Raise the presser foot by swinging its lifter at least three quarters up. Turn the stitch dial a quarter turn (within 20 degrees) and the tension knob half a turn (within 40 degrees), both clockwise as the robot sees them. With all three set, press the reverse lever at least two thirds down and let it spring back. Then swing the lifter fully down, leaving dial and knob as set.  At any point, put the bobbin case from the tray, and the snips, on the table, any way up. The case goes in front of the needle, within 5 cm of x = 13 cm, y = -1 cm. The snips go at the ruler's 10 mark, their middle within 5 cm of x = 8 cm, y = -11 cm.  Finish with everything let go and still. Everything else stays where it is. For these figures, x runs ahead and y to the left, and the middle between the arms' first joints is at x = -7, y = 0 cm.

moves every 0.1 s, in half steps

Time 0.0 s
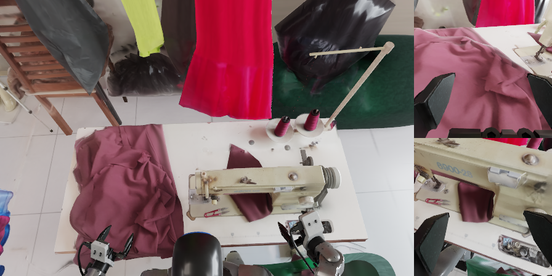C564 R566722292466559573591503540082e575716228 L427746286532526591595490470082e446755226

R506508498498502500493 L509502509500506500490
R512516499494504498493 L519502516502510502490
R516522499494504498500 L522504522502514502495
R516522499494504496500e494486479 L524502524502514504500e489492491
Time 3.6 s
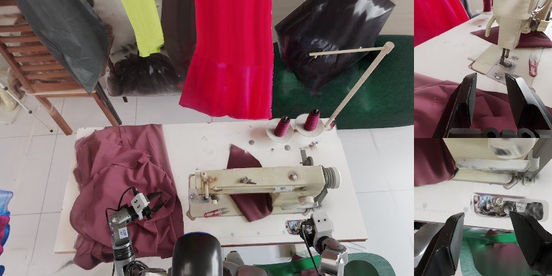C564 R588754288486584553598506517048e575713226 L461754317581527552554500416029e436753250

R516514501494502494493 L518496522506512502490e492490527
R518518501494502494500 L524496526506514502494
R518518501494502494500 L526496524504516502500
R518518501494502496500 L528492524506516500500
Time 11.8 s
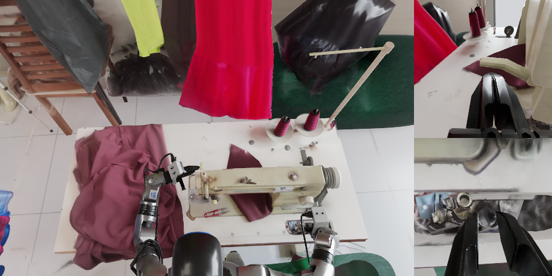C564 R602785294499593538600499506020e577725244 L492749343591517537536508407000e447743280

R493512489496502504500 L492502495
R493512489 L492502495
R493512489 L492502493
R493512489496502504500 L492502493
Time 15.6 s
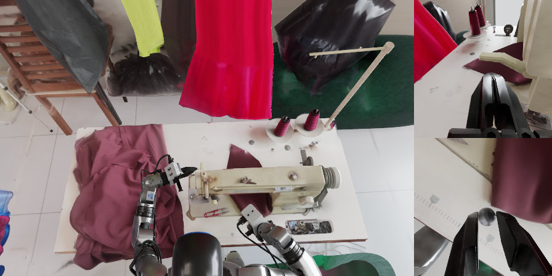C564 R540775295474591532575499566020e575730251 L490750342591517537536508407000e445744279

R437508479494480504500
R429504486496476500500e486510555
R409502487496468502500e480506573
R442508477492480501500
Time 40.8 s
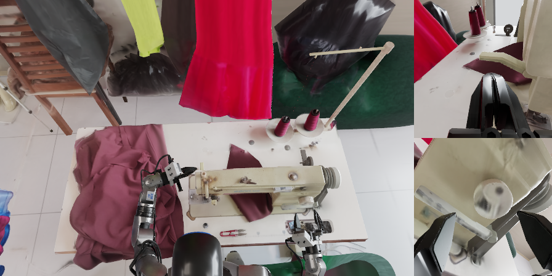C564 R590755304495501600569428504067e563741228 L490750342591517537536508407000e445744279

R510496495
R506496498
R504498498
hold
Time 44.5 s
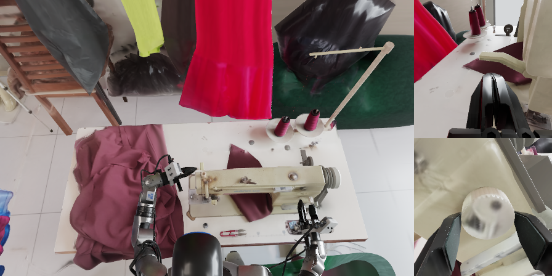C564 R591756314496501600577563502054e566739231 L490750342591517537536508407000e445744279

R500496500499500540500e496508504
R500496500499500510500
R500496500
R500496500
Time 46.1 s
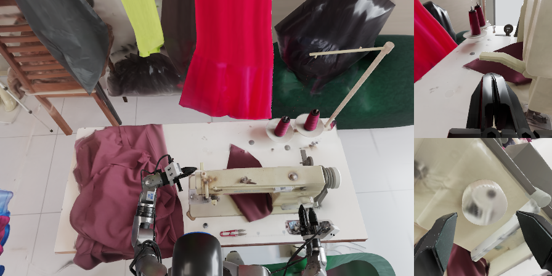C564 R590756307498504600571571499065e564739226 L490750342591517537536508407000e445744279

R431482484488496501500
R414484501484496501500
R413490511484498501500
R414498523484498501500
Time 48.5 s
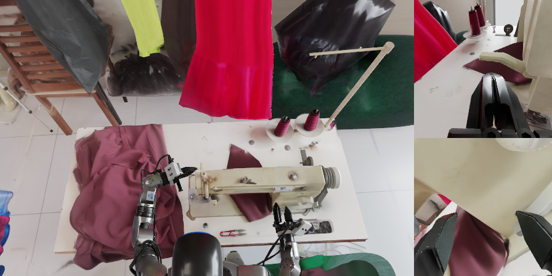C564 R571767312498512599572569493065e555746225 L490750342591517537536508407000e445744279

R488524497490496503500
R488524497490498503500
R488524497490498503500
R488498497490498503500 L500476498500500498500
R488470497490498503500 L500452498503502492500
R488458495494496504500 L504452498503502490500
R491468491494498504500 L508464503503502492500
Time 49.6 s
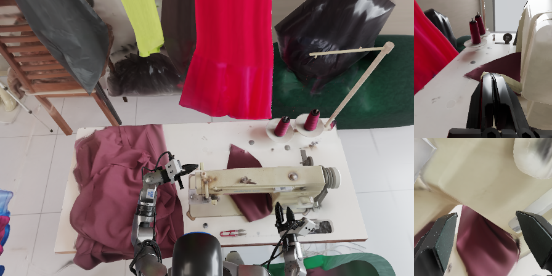C564 R570757310498518598571570489065e557741221 L492742343592514537536508407000e445742280

R494480477 L514490503
R494484471 L514494503
R494484471 L514496505
R494484471 L514498505
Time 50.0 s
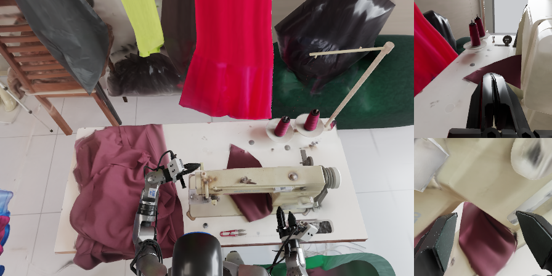C564 R570755305498519598571569488065e556738217 L494742343592513536535507407000e446742281

R494484471 L514498505
R494484471 L512500505
R494486471 L512500505
R493490481 L511510511
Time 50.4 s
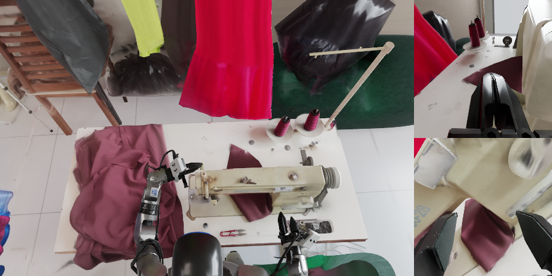C564 R570752300498518598571569489065e555735213 L496742344592512536535507407000e448742281

R493496491 L513518515502498500500
R494498498 L509516511
R496502498 L505520508
R496502498 L503524510500498504500
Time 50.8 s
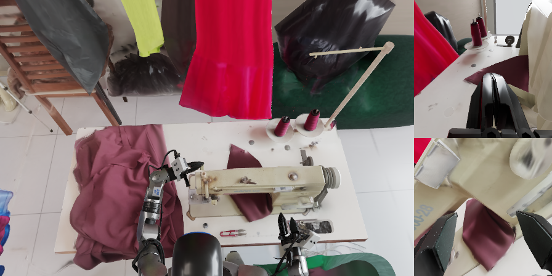C564 R570751299497518598571569489065e554734212 L497744346592511537537508407000e450742282

R496502498 L503526510
R496502498 L504528506497500508500
L502530504497502510500
L504526502497502510500
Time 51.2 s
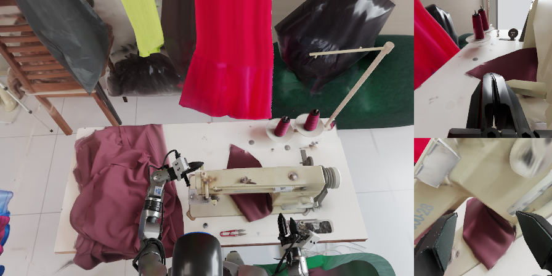C564 R570751299497518598571570490065e554734212 L496750348591516539538508408000e451741283

L504526500495502510500
Re494508504 L506524496495502510500
Re494510504 L506524496497502510500
L506518496497502508500
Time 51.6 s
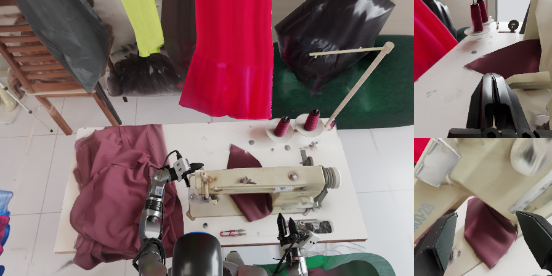C564 R569751299496518598570571490065e553735212 L496754347590521538537507407000e451741283

L504518494498502506500
L505518492498502506500
L505520492497502508500
L505520492497502508500
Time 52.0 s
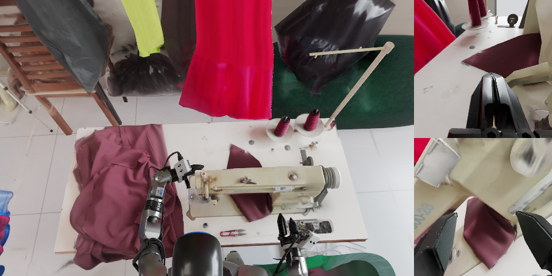C564 R569751299497518598570570490065e553735212 L497756347590524537536507407000e451742283

L505516492498502506500
L503514490
L503512490498504504500
L503512490498504504500
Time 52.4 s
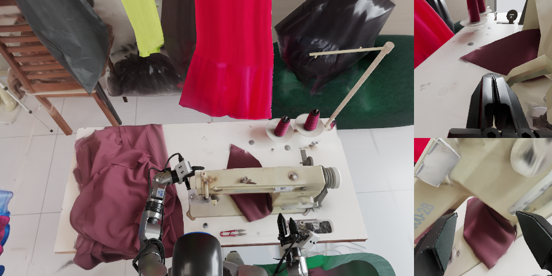C564 R569751299496518598571570490065e553735212 L497758346589526537536507407000e451742282

L503512490498504506500
L503512492500504504500
L503512492500506504500
L503512490500506504500
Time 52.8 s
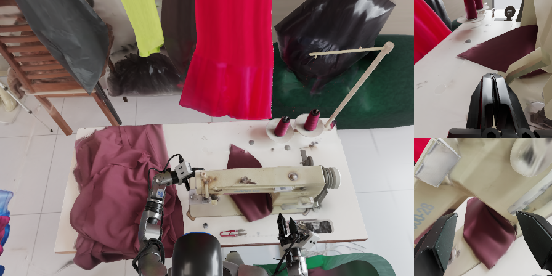C564 R569751299497518598570570490065e553735212 L497760345589528535534507406000e451743282

L503510490498506504500
L505508490500506504500
L505508488500508502500
L505510488500508502500
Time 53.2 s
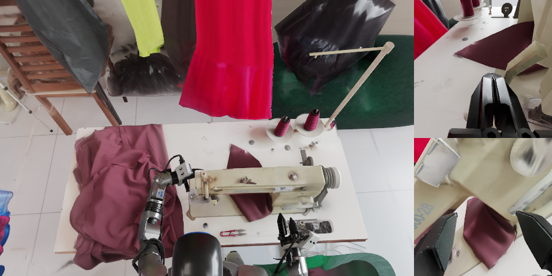C564 R569751299497518598570570490065e553735212 L497761344590529533532508406000e451743282

L503510488498506502500
L505508490498506502500
L507506491498506502500
L507506491498506502500
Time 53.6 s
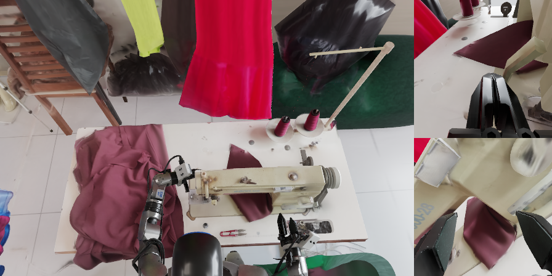C564 R569751299497518598570570490065e553735212 L496761343590529532531508405000e451743282

L507506491
L507506491
L507504492
L507504492
L505504492
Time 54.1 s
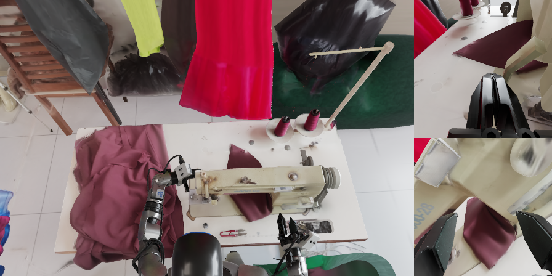C564 R569751299497518598570570490065e553735212 L496761343590530532531508405000e451742282

L492494497498498500500
L480484500500492498500
L476480500500492496514
L476476502502492494511
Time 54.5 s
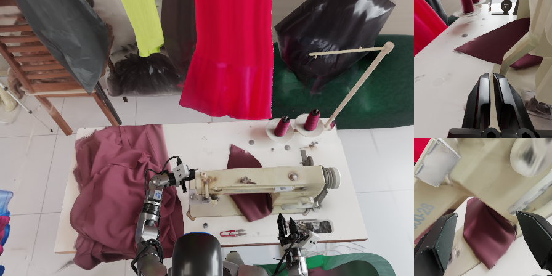C564 R569751299497518598570570490065e553735212 L494761342589531533532507406005e449743281

L476476502502492494507
L478478502502494494500
L480480504502494496500
L482484503502494496515
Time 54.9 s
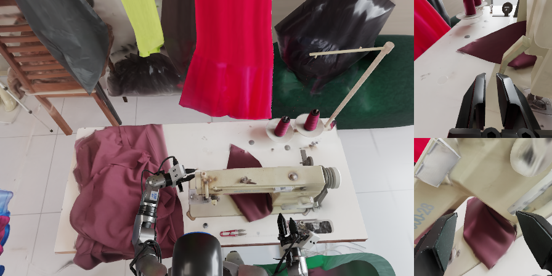C564 R569751299497518598570570490065e553735212 L491759342589530534533508406011e446743279

L482486501500496496515
L482486501500496496507
L480486502
L482486501502496496500
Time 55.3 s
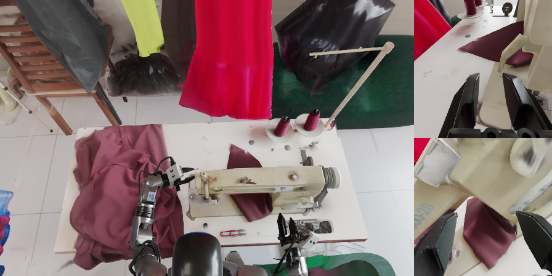C564 R569751299497518598570570490065e553735212 L489758341589531534534507406026e444743278

L484488501502496496500
L486488503502496496500
L486488503502496496515
L486490503502496496515
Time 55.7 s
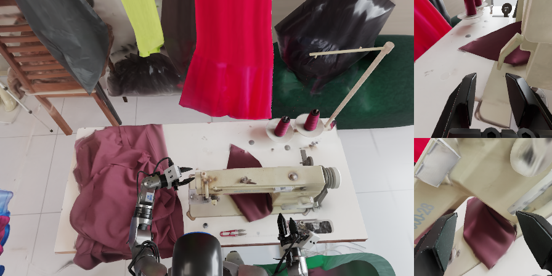C564 R569751299497518598570570490065e553735212 L487757340589530534534507406036e443743278

L486490503502496496508
L484488503502496496500
L484488503502494496500
L484488503502494496500
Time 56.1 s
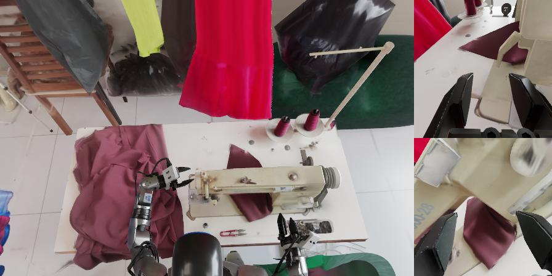C564 R569751299497518598570570490065e553735212 L485757339589530534534507406040e442744277

L486488503
L484488503
L484488503
L486488503
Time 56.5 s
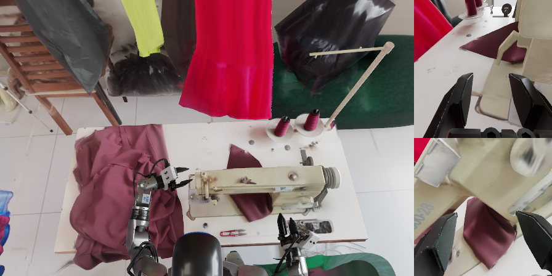C564 R569751299497518598570570490065e553735212 L484756339589530535534507406040e441744276

L490490505
L492492505
L492492505
L492492505
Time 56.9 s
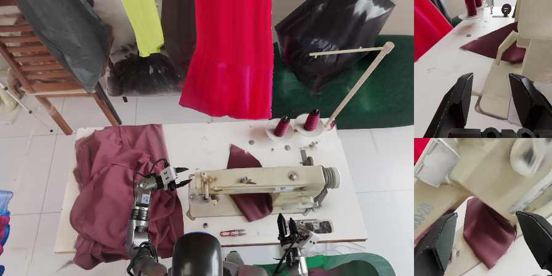C564 R569751299497518598570570490065e553735212 L483756339589530535534507406040e441744276

L492492505
L496494506
L498496504
hold
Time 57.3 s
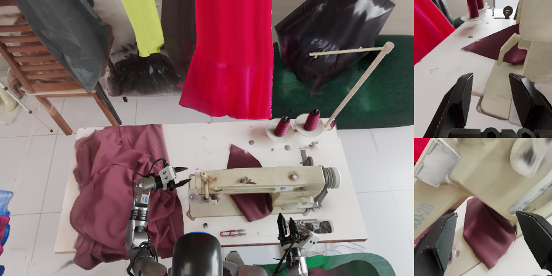C564 R569751299497518598570570490065e553735212 L483755339589528536535507407040e441744276

hold
hold
hold
hold
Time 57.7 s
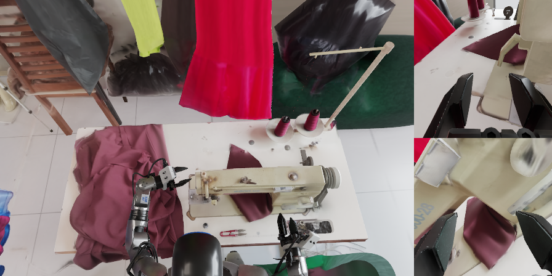C564 R569751299497518598570570490065e553735212 L483755339589528536536507407040e441743276

hold
hold
hold
hold
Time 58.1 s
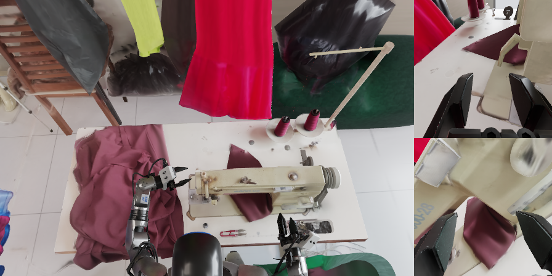C564 R569751299497518598570570490065e553735212 L483755339589528536536507407040e441743276

hold
hold
hold
hold
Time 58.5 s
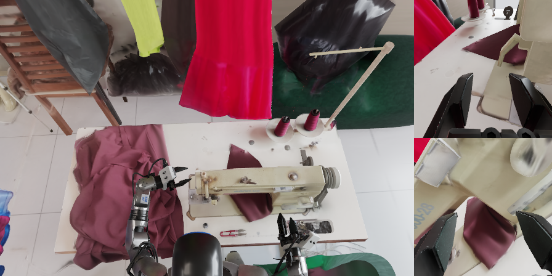C564 R569751299497518598570570490065e553735212 L483755339589528536536507407040e441743276

done
